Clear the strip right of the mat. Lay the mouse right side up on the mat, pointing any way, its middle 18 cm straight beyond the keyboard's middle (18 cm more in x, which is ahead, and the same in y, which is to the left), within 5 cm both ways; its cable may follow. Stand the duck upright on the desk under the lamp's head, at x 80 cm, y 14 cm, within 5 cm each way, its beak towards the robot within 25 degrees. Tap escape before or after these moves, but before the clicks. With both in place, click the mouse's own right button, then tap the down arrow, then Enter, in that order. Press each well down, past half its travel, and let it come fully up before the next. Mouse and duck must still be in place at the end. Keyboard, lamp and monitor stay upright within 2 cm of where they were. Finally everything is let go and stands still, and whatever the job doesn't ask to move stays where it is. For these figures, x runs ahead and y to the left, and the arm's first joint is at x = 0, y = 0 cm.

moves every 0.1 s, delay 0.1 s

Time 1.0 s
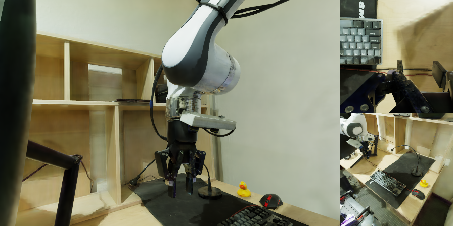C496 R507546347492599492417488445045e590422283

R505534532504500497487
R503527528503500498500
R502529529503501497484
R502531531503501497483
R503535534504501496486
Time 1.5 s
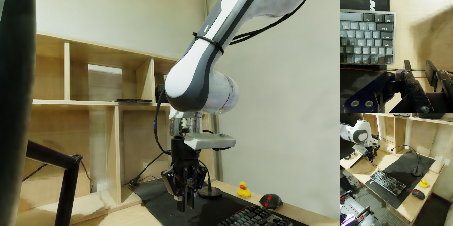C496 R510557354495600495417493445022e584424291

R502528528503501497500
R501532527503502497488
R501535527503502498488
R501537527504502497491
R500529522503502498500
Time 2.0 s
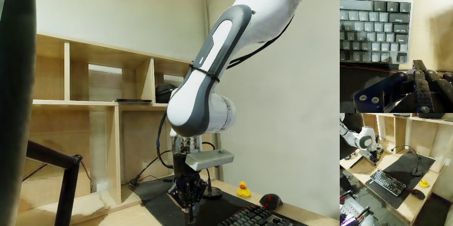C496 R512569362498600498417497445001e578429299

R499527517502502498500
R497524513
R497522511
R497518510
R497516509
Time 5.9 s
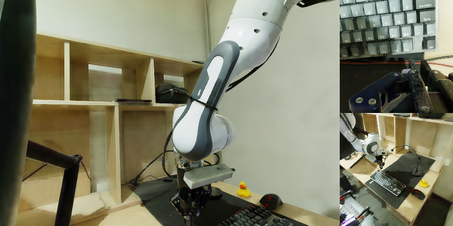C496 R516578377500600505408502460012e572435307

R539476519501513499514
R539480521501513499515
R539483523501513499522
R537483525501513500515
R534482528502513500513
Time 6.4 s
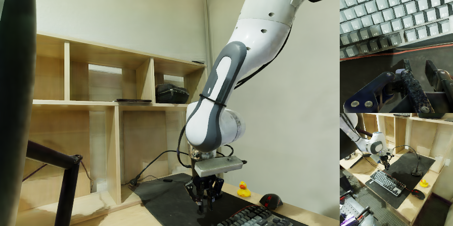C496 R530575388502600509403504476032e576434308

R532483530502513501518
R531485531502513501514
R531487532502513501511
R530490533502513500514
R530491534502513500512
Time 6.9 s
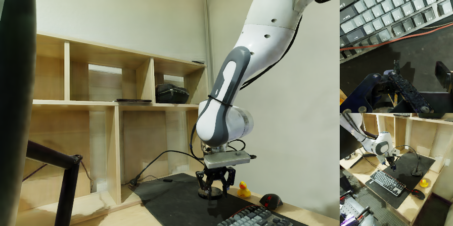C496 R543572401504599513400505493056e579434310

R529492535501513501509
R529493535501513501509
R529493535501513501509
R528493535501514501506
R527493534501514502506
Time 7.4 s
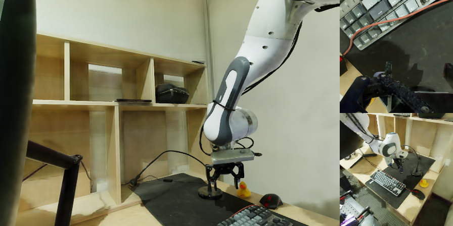C496 R556571416507598517401506509076e579437315

R526493534501514502506
R527494534501514502505
R527494534501514502500
R527495534500514503500
R527495535500514503500
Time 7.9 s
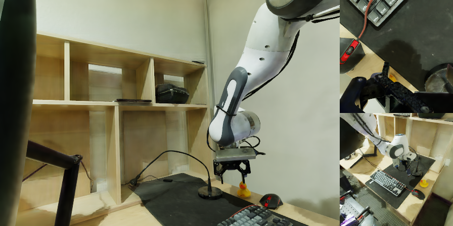C496 R568571430511597521403505525082e579442321

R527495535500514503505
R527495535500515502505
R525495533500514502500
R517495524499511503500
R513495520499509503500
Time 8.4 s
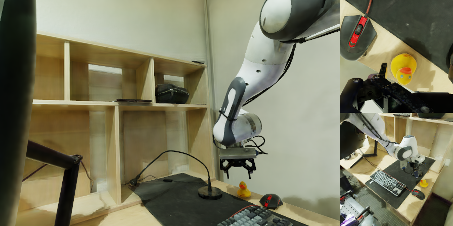C496 R580572443514596523409504540087e580448328

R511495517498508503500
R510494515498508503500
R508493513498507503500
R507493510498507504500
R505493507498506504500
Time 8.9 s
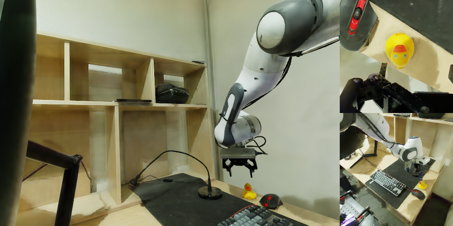C496 R585572450516596523412503547087e580452332

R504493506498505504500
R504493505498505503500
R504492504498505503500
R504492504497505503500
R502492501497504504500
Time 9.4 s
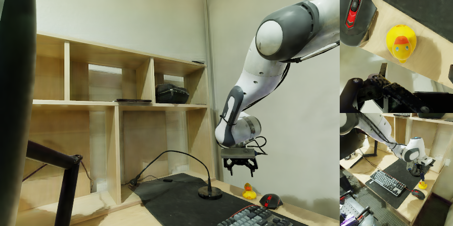C496 R588573454517596524414503551087e581455334

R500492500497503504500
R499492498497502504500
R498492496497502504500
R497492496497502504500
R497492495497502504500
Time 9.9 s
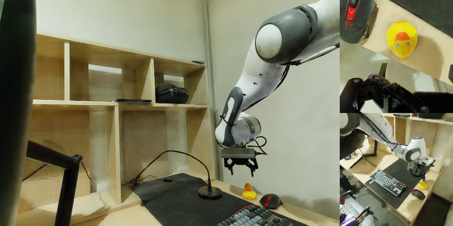C496 R589573455518596524415503553087e581456335

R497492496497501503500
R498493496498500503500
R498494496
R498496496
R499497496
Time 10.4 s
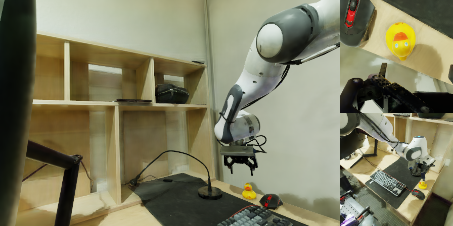C496 R589571455515596521416501555087e582455335

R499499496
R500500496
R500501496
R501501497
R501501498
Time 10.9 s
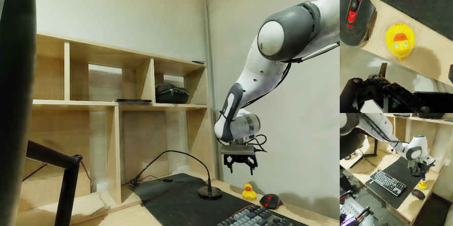C496 R588570454514597521416501554087e582455335

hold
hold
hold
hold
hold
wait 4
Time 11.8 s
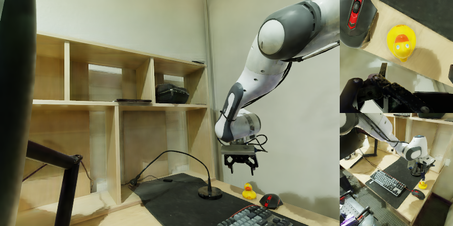C496 R588571454514597521416501554087e582454334

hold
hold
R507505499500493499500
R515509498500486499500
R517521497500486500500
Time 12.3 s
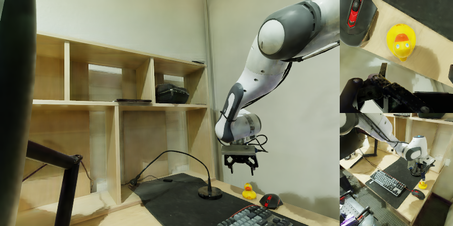C496 R589571454514597522413502549087e583455335

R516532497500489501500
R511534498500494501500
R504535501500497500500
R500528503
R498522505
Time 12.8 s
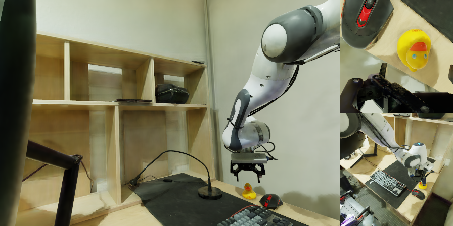C496 R594580452512597523409502541087e586456337

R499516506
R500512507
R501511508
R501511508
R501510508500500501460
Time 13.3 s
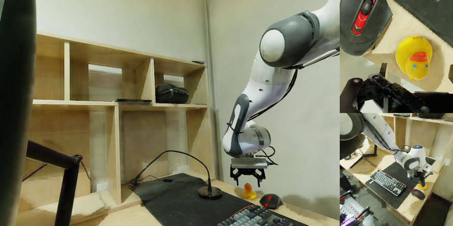C496 R593584451512597523409502540087e585458338

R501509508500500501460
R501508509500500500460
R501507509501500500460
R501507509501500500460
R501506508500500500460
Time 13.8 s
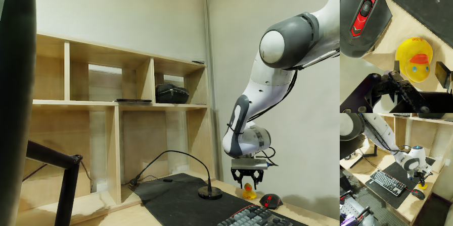C496 R593585451512597523409501540050e585459338

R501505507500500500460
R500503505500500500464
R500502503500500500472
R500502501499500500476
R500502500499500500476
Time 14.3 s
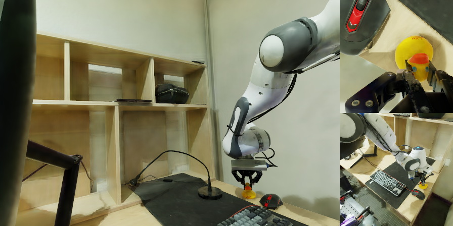C496 R593586453511596524409501540024e586460339

R500502500499500500476
R500502499
R500502499
R499502499
R499502499
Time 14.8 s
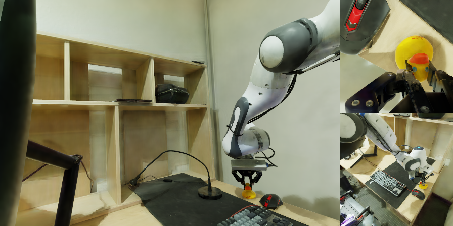C496 R593586453511597523409501540024e586461340

R499491496
R498481494
R491464487
R484448481
R486451479
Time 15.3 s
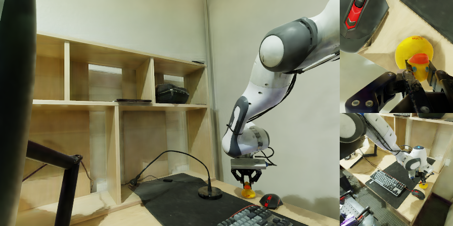C496 R592584454511597524408501540024e586460339

R491460478
R499473478
R504484479
R506489481
R505489482
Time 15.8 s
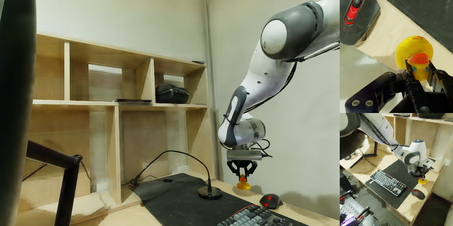C496 R588576453510597524408500539024e585454335

R503488484
R502490487
R501495489
R502500493
R502503497
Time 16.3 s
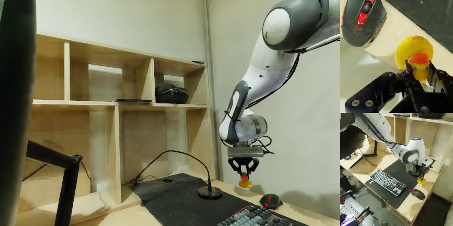C496 R589572449511597523408501540025e584451332

R502504501
R501503503
R500502504
R500502505
R500502505
R500502505
R500502505
R500502505
R500502505
R500502504
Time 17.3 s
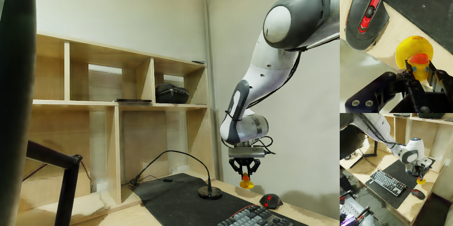C496 R589572448511597523409501540024e585450332

R500501503
R488501496500496500490
R476500490500493500490
R463500483500489500490
R454499478501487501490
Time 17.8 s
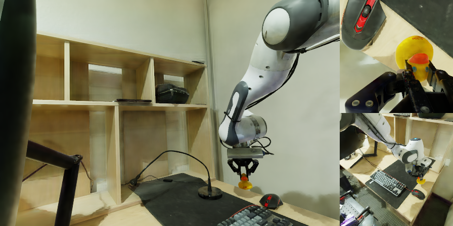C496 R587573448511597523408502538024e584451332

R451498473501485501490
R463496475501487501490
R466494472500487501490
R465492471500486501490
R461491469500485501490
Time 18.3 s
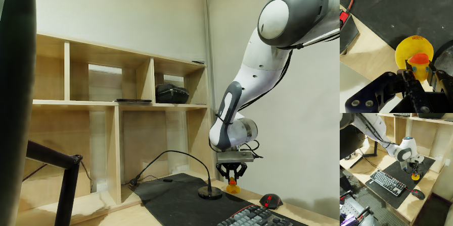C496 R571575444508597524403502526024e580450330

R467491472500487501490
R465492471500487501490
R464492470501487501490
R460493468501485501490
R467493471501487501490
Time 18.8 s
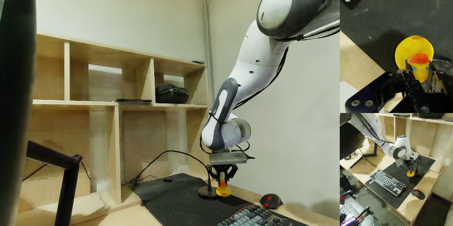C496 R557575438505597525401502513024e577448327

R466492470500487501490
R465492471500487501490
R461491469500486501490
R468492473501488501490
R466492472501488500490
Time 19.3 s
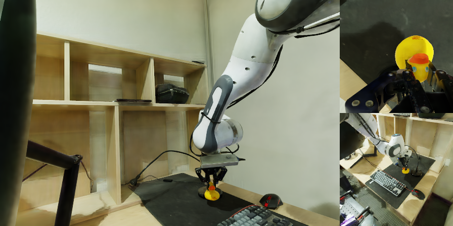C496 R542575431501597525400501500024e574447324

R465493471501487500490
R461493470501486501490
R468493473500488501490
R468492473500488501490
R467492473500488500490
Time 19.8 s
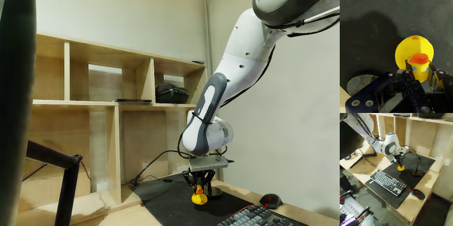C496 R528576424498597525401501488024e570447322

R463492471501487500490
R469492474501489501490
R466492474501488501490
R465492475501488501490
R461492474501487500490
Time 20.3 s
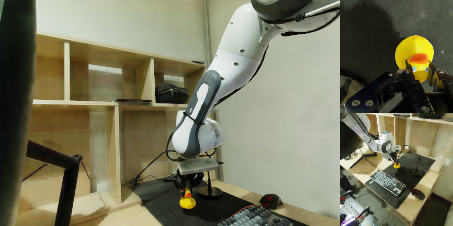C496 R515576417496597525403501477024e567447319

R468492479501489500490
R465493479500488500490
R464494479500488500490
R460496477500487500490
R467498481500489499490
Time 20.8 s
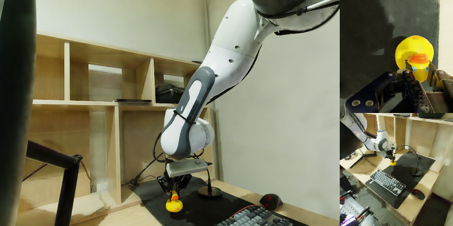C496 R501574410492597525406501466024e564447317

R465500480500488499490
R463501481500488499490
R459501479499487499490
R466501483499489499490
R464504490499489498490
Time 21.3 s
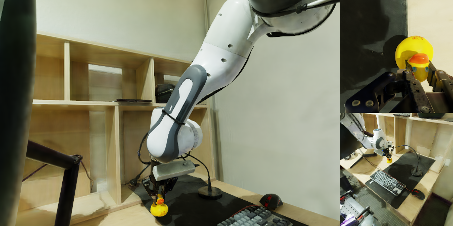C496 R487574403488596524410500456024e560449316

R461508498500489498490
R456512503500489498490
R463512504500491499490
R466515509500492499490
R471516512500493499490
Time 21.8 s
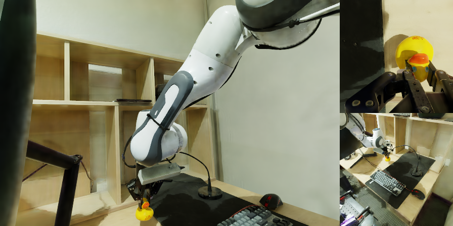C496 R474577403487597522415500448024e555455318

R474516514500494499490
R476514513500495499490
R478512511500495499490
R483508506499495500490
R486507504499496500490
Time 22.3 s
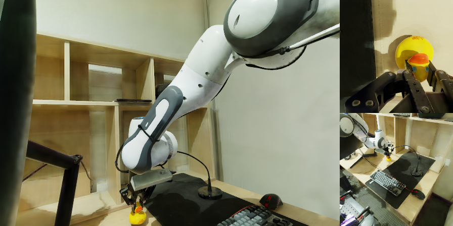C496 R467582408487596523416501446024e551464321

R489507502499496500490
R491507502499496500490
R492507501499496500490
R493506501499496500490
R494506500499497500490
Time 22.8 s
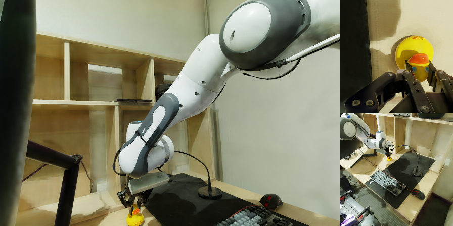C496 R464585410487596523417502445024e550469323

R495507499498497500490
R496505498499497500524
R496506498499497500524
R496505497499497500524
R496505497499497500516
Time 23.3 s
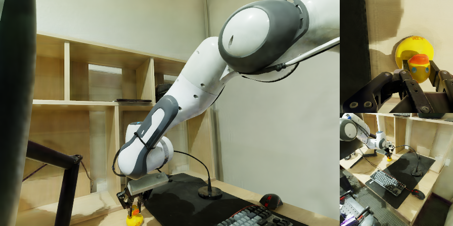C496 R464586410487596523417502445036e549470323

R496502497499497500507
R496500497499497500500
R497499497499497500500
R498499497
R499500497
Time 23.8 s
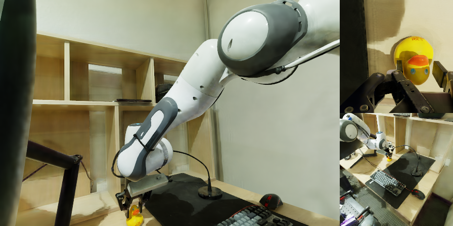C496 R463587410487596523418502443048e549471323

hold
hold
hold
hold
hold
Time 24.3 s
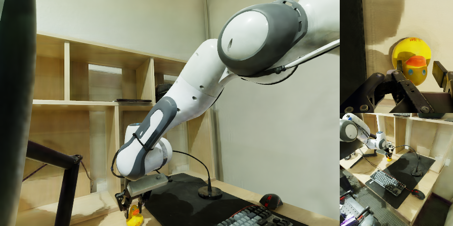C496 R463587410487597522418502442048e549470323

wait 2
R504489495
R507477490
R515458481
R524441471499501500500
R539444471498505500500
R551453473497508499500
R561466477497511499500
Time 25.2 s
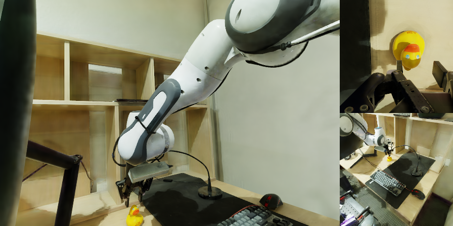C496 R465574407485596522418500443048e552461320

R552480482498510499500
R553490487498512499508
R552495491498514500508
R555497495498516501506
R546496496499513501500
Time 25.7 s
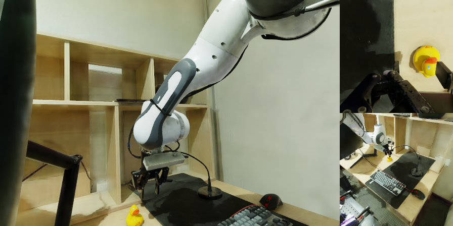C496 R482569405489598519412500452056e560449316

R546495498500514502500
R547495498500515502500
R551495499499516502500
R543495498500514502500
R544495500500514502507
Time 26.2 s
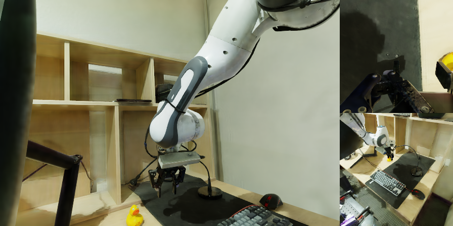C496 R498570407493598517406499466056e565445316

R546495500500515502507
R550496501499517502505
R542495500500514502500
R543496502500515502500
R544496502500516502500
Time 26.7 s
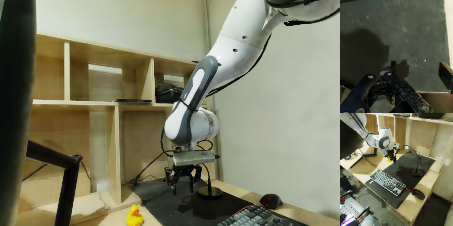C496 R513570410495599515402498480063e569442316

R548497503500517502500
R540497502500514502500
R542497503500515502506
R543497503500516502506
R548497504500517502505
